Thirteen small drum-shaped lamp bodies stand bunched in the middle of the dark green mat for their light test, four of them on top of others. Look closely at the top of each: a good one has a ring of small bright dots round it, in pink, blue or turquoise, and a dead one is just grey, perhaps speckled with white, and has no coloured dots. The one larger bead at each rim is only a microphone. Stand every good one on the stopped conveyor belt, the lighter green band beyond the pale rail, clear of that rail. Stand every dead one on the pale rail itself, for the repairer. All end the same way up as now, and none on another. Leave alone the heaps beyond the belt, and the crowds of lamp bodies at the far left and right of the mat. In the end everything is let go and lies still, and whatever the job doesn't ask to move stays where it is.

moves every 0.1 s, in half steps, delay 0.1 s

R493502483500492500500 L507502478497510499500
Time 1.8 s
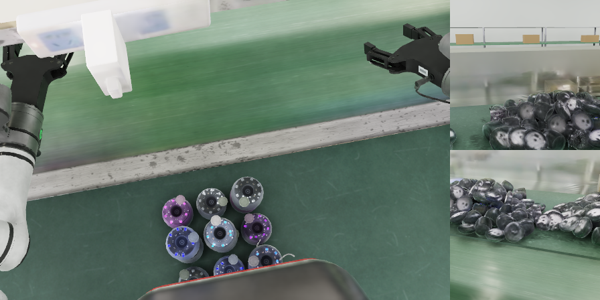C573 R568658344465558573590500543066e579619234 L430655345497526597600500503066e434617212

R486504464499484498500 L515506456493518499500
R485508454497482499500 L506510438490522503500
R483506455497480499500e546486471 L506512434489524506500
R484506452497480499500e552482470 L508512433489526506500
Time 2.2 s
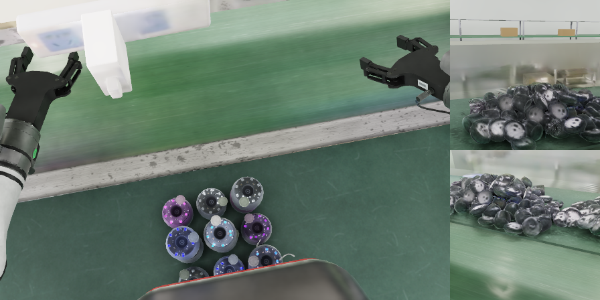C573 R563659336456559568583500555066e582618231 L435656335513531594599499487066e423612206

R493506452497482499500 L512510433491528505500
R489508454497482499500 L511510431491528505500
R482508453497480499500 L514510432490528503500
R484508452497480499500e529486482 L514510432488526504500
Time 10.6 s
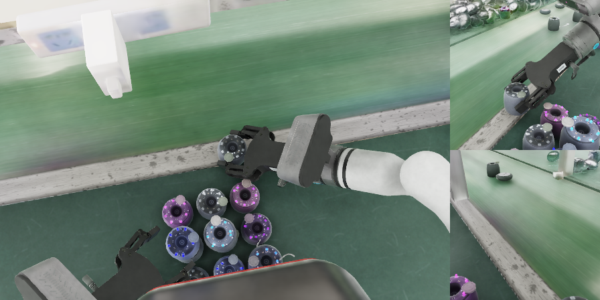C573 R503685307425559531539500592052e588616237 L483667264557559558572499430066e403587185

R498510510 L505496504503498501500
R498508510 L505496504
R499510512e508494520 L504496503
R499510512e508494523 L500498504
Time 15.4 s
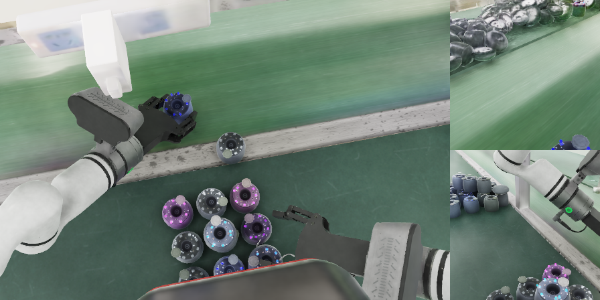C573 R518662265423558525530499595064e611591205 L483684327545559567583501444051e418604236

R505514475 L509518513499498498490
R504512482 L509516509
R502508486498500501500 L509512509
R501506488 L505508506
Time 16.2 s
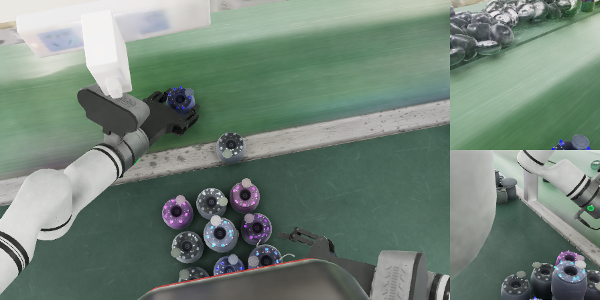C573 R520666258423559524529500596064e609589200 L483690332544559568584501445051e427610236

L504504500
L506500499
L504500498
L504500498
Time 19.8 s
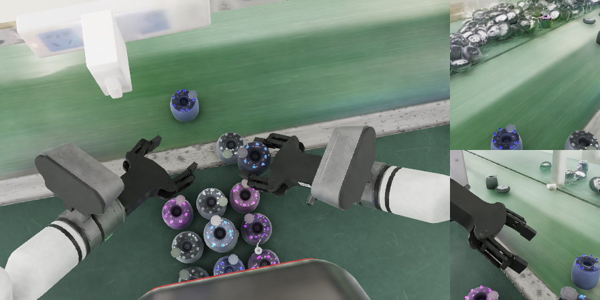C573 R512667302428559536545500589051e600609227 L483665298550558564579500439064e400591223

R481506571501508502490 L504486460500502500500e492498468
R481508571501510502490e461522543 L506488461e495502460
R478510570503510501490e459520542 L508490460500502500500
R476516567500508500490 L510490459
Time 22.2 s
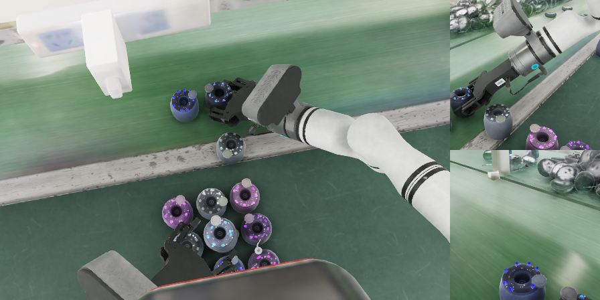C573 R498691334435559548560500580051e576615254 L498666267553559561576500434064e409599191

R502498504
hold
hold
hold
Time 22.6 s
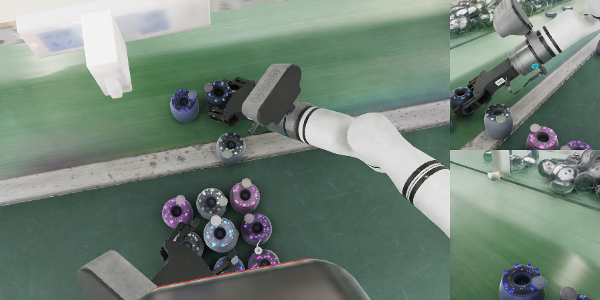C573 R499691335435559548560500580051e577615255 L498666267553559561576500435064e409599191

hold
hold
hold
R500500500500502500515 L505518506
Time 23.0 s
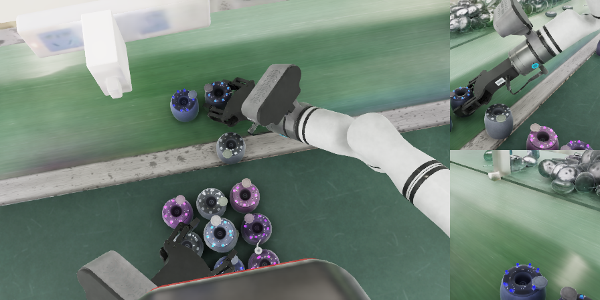C573 R499691335435559548560500580051e577615255 L498666267553559561576500435064e410599191

R500500500500502500515 L508536511
R500500500502500499512 L513542516
L516540517
R508480494 L514528513
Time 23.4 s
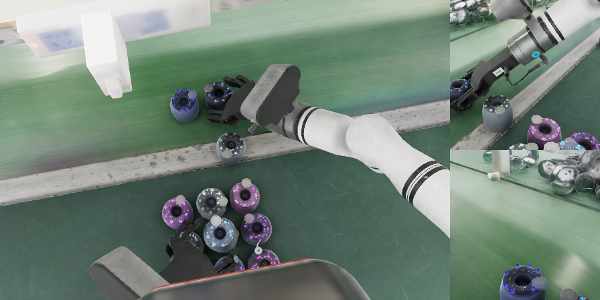C573 R498691335435559549560499580064e578614255 L499674269552560561575501434064e413603191

R513460486e568474514 L510518511
R527450482e575474501 L505506506501500497491e513506491
R537448481507498496500 L502502504501500497491e510502488
R538454469506498499500 L500500500499498498482
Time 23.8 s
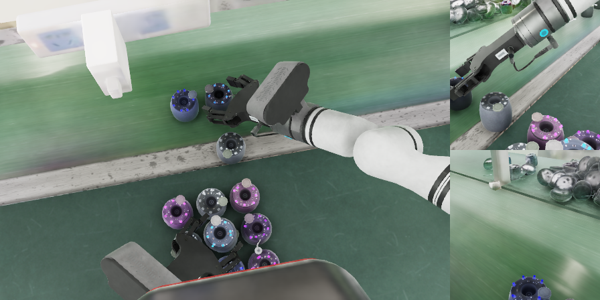C573 R501681331435558549561501580064e588611253 L501677270553559561575500434057e416605191

R535462459 L500500500500500500482
R534468453502500499500 L490484516500498500482
R534474448503498501500 L483470532499498498482
R533484442 L470470547500498500491
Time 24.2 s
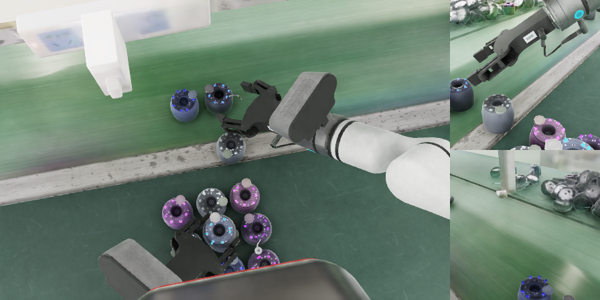C573 R506674323434557549560500580064e595611243 L500675272553559562576500435051e415605193

R533486442501500502500 L463480555501498502491
R526490437501498502500 L460488562501496502491
R526494437501498502500 L462494561
R524496438502498504500 L462500561501496502490
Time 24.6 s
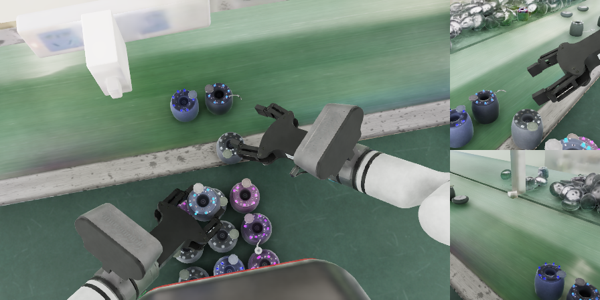C573 R512671309432555549558500581064e604607233 L492671285551559563578499437051e408602205

R523498436 L463502562
R524500438501500502500e534466471 L463506560500496500490
R519498436502498504500 L462508561
R519502436 L463510560500496500490
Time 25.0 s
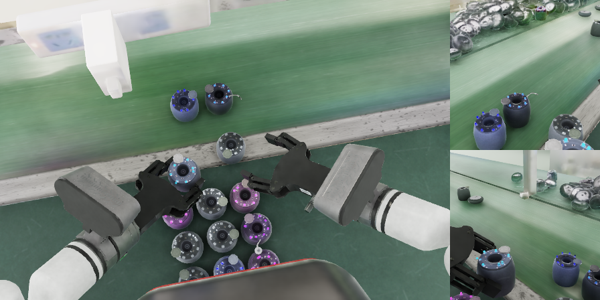C573 R515671296430553548557500582064e611600228 L485673296549559564580500439051e406600213

R519500441503498501500 L463510562
R514502436e527468513 L463512560502496499490
R514504436501498502500e522472511 L463512560e506502529
R512502442500500504500 L469516557500496500490
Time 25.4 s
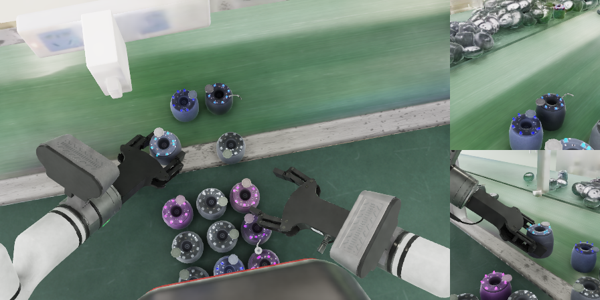C573 R518671283429552547556501583064e616594228 L476677308547559566581500442051e406599220

R509504439505496502500 L472516560502496499490
R507508440 L479516554502496499490
R505508445501498502500e497498463 L481518546
R504510446 L488520542
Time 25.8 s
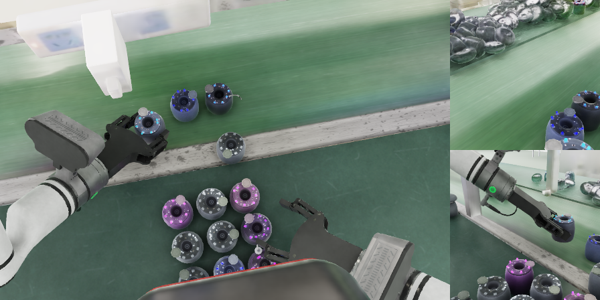C573 R520673271427550547554500584064e617592226 L470681318545559567583501444051e409601226

R501510450504498503500 L487522540501498497490
R497508456 L495518534
R495508469e489506470 L502516526
R494508476e489504465 L504514521
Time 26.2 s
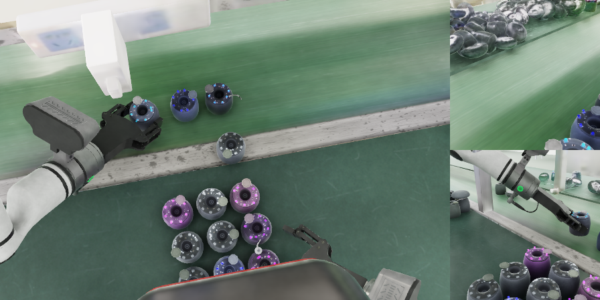C573 R520676262426549547554500584064e616593221 L467686325544559568584500445051e413603230

R496508479 L504512516
R497506481 L505508513
R495502487 L504506512
R496502488 L506506511
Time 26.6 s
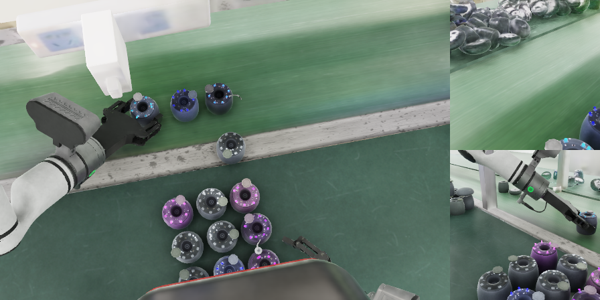C573 R520678259427549547553499585064e614594217 L467689327544559568584500445051e416605233

R496502488e491502478 L503508510
R495506487e489502474 L505508509
R496506488 L506506508
R495500494 L505500506
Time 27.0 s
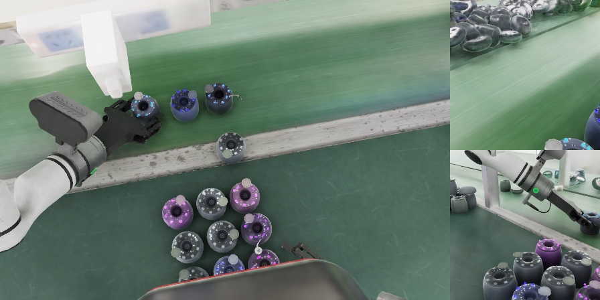C573 R520679256427549547553499585064e613594214 L467691329544559568584500445051e419606234

R495496498 L504498503
R496496500 L503498501
R497498499
R497498499
R496496500
R497496499
hold
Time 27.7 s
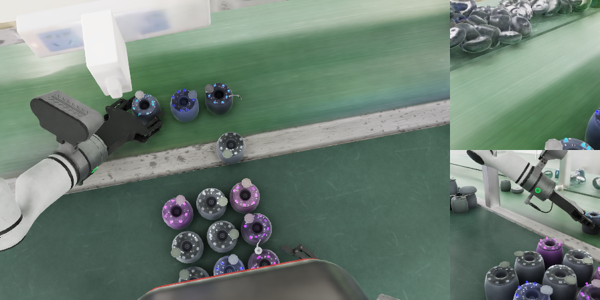C573 R520679256426549547554500584064e613594214 L467691329544559568584500445051e419606234

hold
hold
hold
R493518504 L501500502500498500515
R486536507 L501500502500498500515
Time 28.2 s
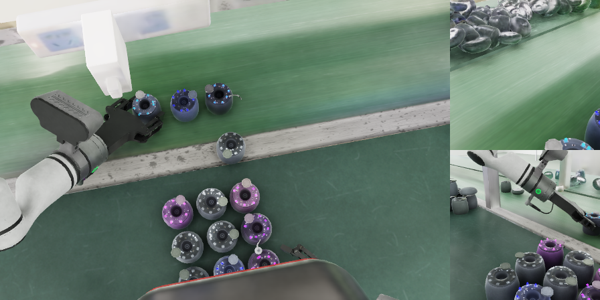C573 R520680256427549547554500584064e611596214 L467691329545558568584500445053e419606234

R479542511 L500500500500498500512
R478540514 L495502498
R483530511 L488490486
R486518507e478518493 L481476476500496500500
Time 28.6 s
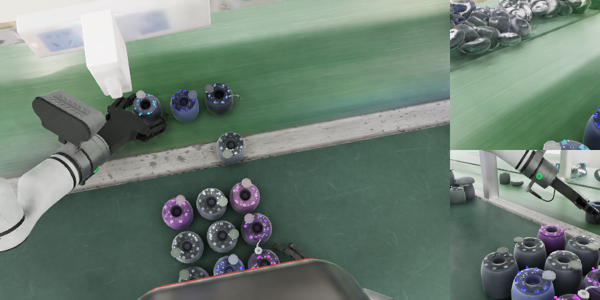C573 R517688258427549547554500584064e607601216 L468690329545558568584500445064e419606233

R491508505501498502491e485508485 L475474466
R498504501500498500491 L475476461
R500500500500498500482 L484476456501496502500
R501500502500500500482 L488478456
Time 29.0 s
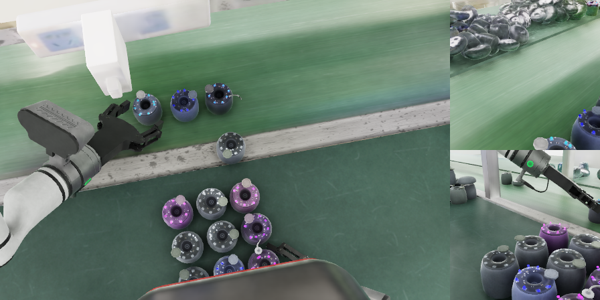C573 R516689259426549546553501585052e606602215 L466683321544557569585500447064e411603225

R515480494502500499482 L494482454500496500500
R529460487502500499482 L497484454
R542448498500502500491 L501488454502498499500
R542444512499504498491e540446481 L504490460
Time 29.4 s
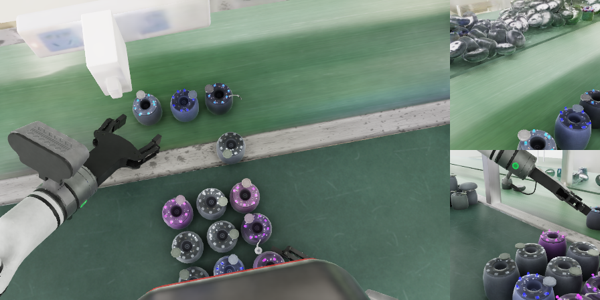C573 R520682257425548546553500585051e610597213 L466679313543556571585500448064e408602216

R537450519499504498491e532452483 L503492467
R526464532 L509490466
R518472552501502497490 L507492458500500500500
R509480543 L507496469
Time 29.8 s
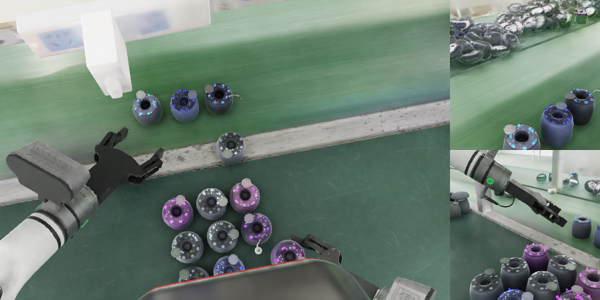C573 R525673265427548548555500583051e615591213 L469677306544555571585500448064e408602209

R502488542500504500490 L504496469
R499490559 L513490460502500499500
R495486577501504502490 L514492450
R493494573500504500490 L514494450502498499500
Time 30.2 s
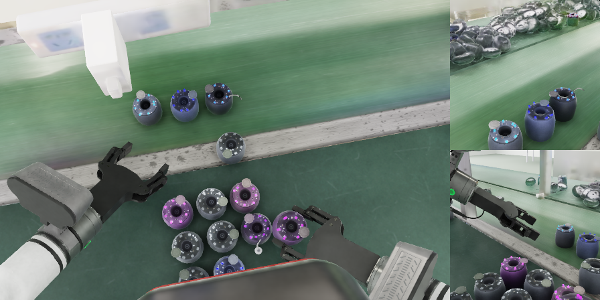C573 R525671274428548550557500582051e616591216 L470675300544555571585500447064e409602202

R491498573500504500490 L518492452
R486496573501504502490 L518494452
R487500574500504500490 L518494452501500497500
R484502574500504500490 L518496452
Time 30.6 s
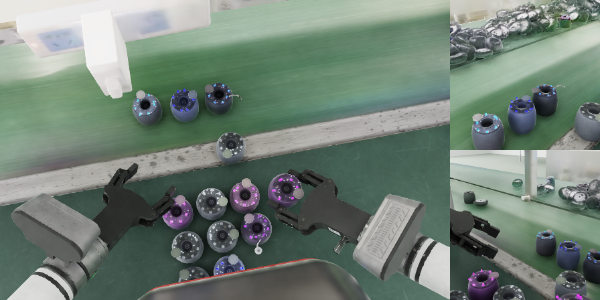C573 R524672290430549552560500580051e615595225 L474674289544553572585501447064e413601190

R484502574501504502490 L518496452501500497500
R484504574 L521494453
R484506574501504502490 L517498450501500497500
R484508574e478520548 L520496451
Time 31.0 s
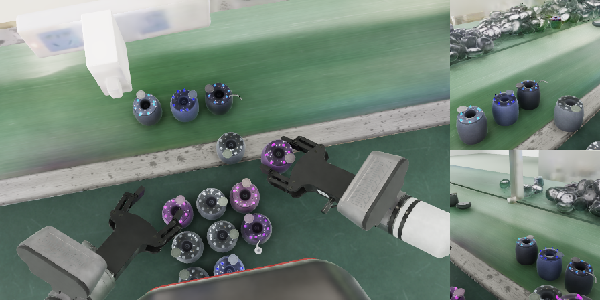C573 R521673305432549554562500578051e612599235 L478673279546552572584500446064e418600180

R483512572500504500490 L518498452502498499500
R484512574 L518498452
R482514568501504502490 L516500453501498497500
R483518567 L514502454
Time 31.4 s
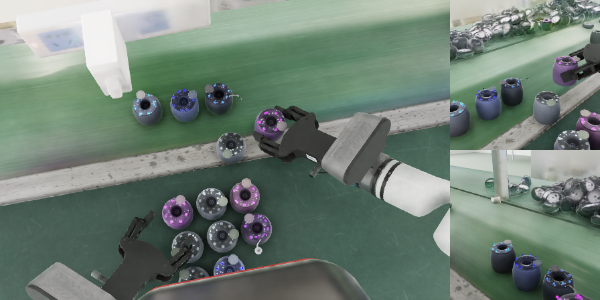C573 R520677319433549556564500576051e607602245 L481673270546551573584501446064e426597171

R483520558501502502490 L514504454501498497500
R485518553 L514504454
R484522547501502502490 L513508451501498497500
R486522541 L514508454
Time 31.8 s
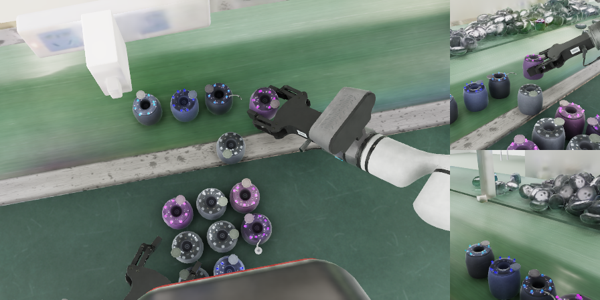C573 R518682329434549557566500575051e601604254 L484674261546550573584500446064e433595165

R484520531 L512510462
R486516525 L510508472
R488514520501502502490 L504508478
R490512514 L504506482502498499500
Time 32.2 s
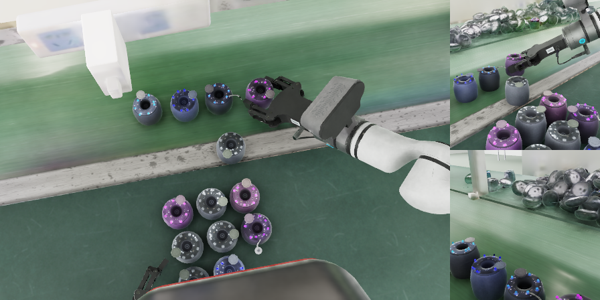C573 R517686335435549558566500575051e595605260 L486676253546550573584500447064e439593161

R492510511e479500520 L504506487
R491506509e485496519 L503504492
R492504511 L502504495
R493506508 L501506493
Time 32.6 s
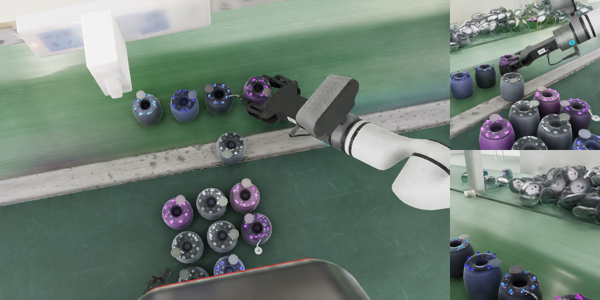C573 R516689337435549559567500574051e590606263 L487677250546549574585500447064e442592160

R493508508 L503508492
R493506508 L502506495
R493502504
R496498500
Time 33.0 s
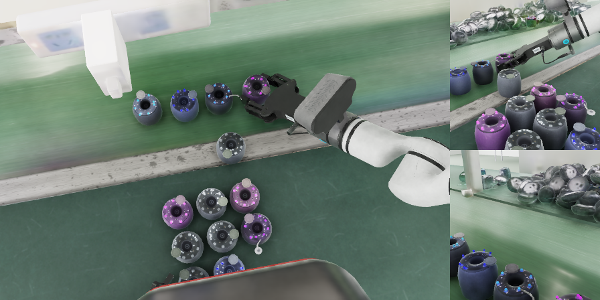C573 R516691338435548559567500574051e588606264 L488679249546549574585500447064e444593160

R497498499 L496498502
hold
hold
hold
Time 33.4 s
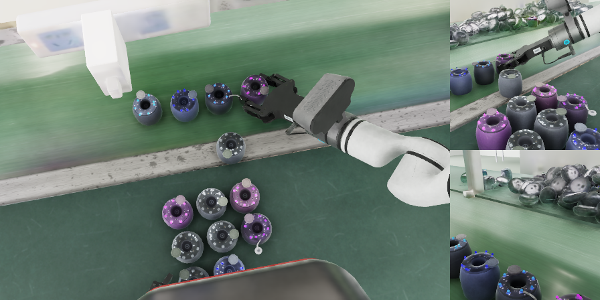C573 R515691338435548558567501574051e588606264 L488679249546549574585500447064e444593160

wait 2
R500500500502500499515 L504518507
R498500501500500500515 L509536513
R500500500498500501512 L513542520
L512540523
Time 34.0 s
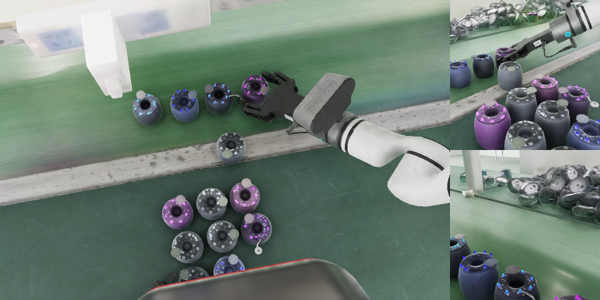C573 R515691338435548558567500574063e588606264 L488684250546550574585500447064e445596162

R511488490 L509530518
R519478481 L508518516
R531476477 L507506510502500499491
R534476473498502496500 L503502505502500499491
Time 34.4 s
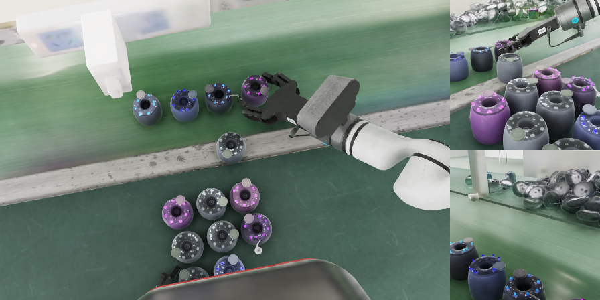C573 R516687335434548558566500575064e593605262 L490689252546549574585500447063e447601167

R524474469 L501500502502500499482
R524476467496500497500 L501500502500500500482
R519480463 L496480488500502500482
R515478463496498497500 L489462474500502500482
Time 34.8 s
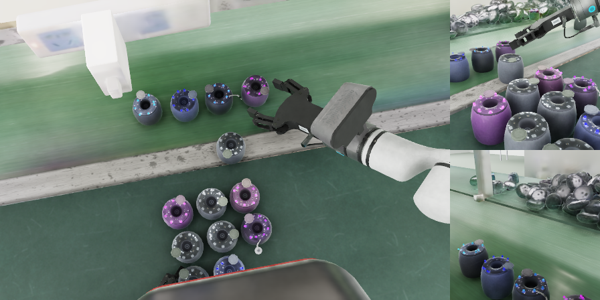C573 R520681328434549557565499576064e603602255 L490687253546548575585500447051e446600165

R507482458496496497500 L481450467498502501491
R506482461496496497500 L480442474498502501491
R505486457496496497500 L483442502498504501491
R505484457498496496500 L487452523
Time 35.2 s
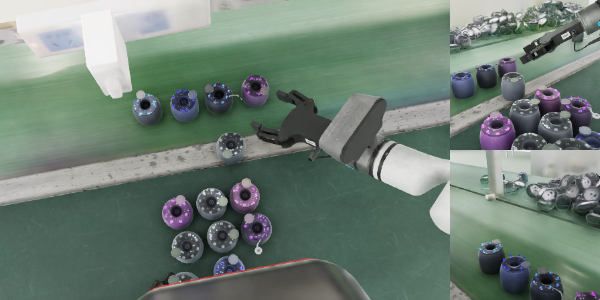C573 R520676320433551554563500578064e608599249 L486676250547548574585499447051e441593161

R501488454496496497500 L493462547
R501490454496496497500 L495474555499506503490
R499492455498494496500 L498482564501506502490
R499492455496494497500 L499490568501506502490
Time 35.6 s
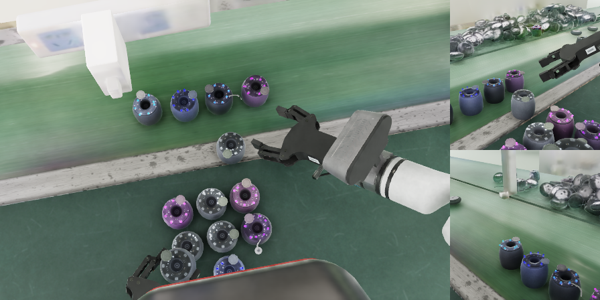C573 R520673311432553551560499580064e612598243 L485669262548548573584500445051e431593165

R498492454496494497500 L503496571
R499494451498494496500 L504494572501504502490
R499498451 L504500572501506502490
R500498453496496497500 L505502574503506501490
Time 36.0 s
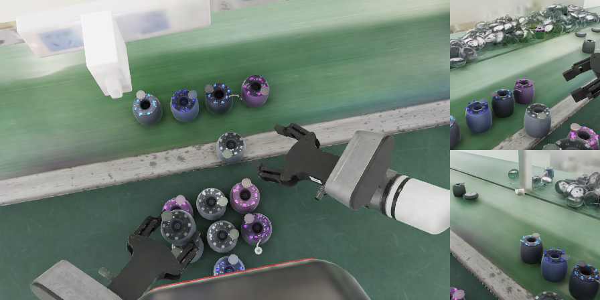C573 R519672302431555548556499583064e614597237 L485668276550549572583499444051e421599177

R497500452496496497500 L504510572
R498500454499494498500 L508512572500504500490
R501504450497496499500 L509516570500504500490
R499502451497496499500 L509522570503506501490
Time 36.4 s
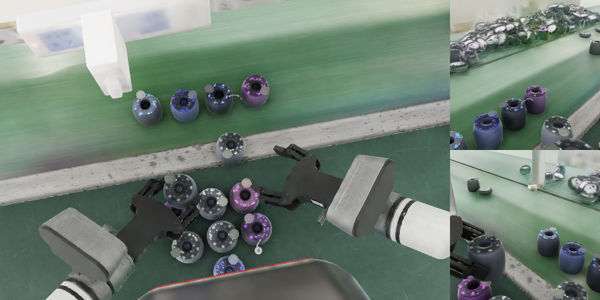C573 R518671294430556545553499585064e615596232 L485671288551549571581500442051e416604191

R499506451496496497500 L509526561
R499508451 L511524551
R500514448496496497500 L514530540501504497490
R498516449 L511532535
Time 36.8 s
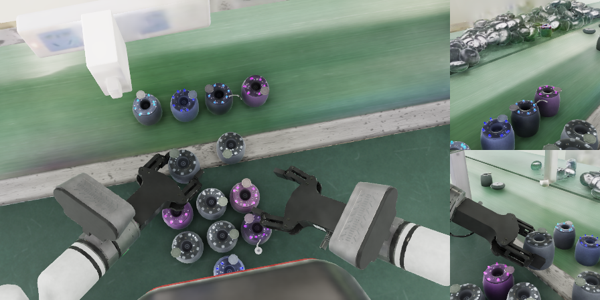C573 R518673282430558541551500586064e615595225 L486679300552549570580500440051e418609203

R498514458499498498500 L513526529
R498514465 L514520522
R498514474498498501500 L511518517
R498512479e499502498 L508516511
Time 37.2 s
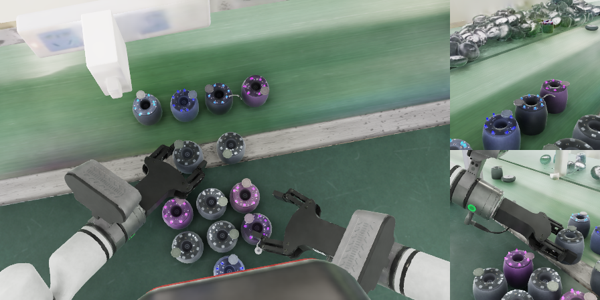C573 R518675276430558540549499587064e614595221 L487684304553549570580500440051e422612208

R499510485 L509512509500504500490
R500508487 L506510508
R498508488 L506508508
R498510488 L505508506
